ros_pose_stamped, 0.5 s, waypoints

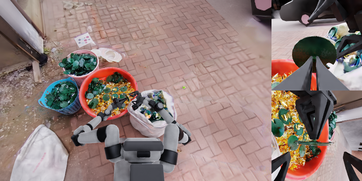R 439 49 642, 41 80 -43, 41 26 87, 89. L 443 100 619, 48 -88 3, -87 -48 -11, 6. Camera -86 42 1755, 47 -3 -88, -5 -100 1
right_pose: {position: {x: 0.4389, y: 0.0486, z: 0.6418}, orientation: {x: 0.299, y: 0.792, z: 0.528, w: 0.060}}
right_gripper: {position: 0.0889}
left_pose: {position: {x: 0.4426, y: 0.0998, z: 0.6186}, orientation: {x: 0.580, y: -0.386, z: 0.637, w: 0.330}}
left_gripper: {position: 0.0059}

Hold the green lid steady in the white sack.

right_pose: {position: {x: 0.4387, y: 0.0485, z: 0.6419}, orientation: {x: 0.300, y: 0.792, z: 0.528, w: 0.059}}
left_pose: {position: {x: 0.4382, y: 0.0897, z: 0.6250}, orientation: {x: 0.579, y: -0.391, z: 0.635, w: 0.330}}
left_gripper: {position: 0.0030}
